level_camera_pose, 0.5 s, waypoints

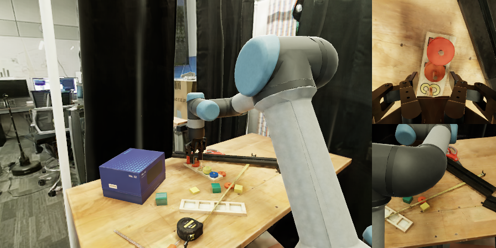R 39 392 877, 0 100 -1, 67 0 74, 51. Camera 444, -1 25 97, 100 3 0
R510598469500600499567500574051

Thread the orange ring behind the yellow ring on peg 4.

R510593470499600500567500574051
